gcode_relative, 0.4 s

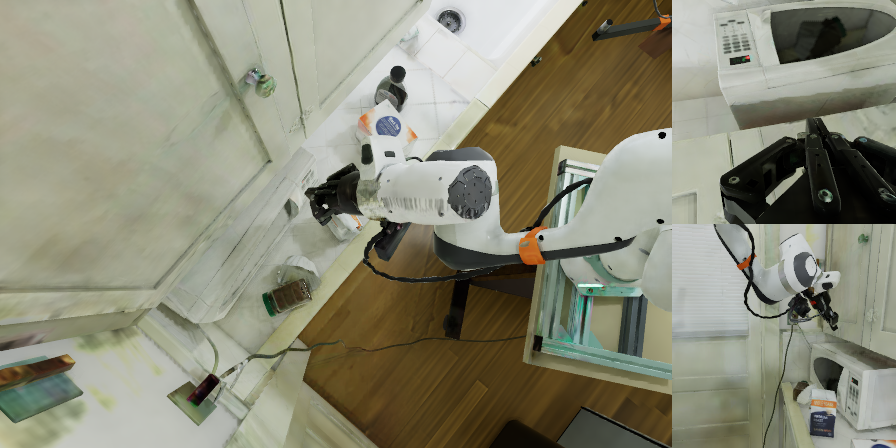R 686 48 409, 64 -3 -77, 35 90 26, 0. Camera 612 209 1201, 3 -14 -99, -98 -21 1

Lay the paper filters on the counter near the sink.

G91 G1 X-2.8 Y31.2 Z-33.1 A-5.8 B6.2 C2.8 S40.0
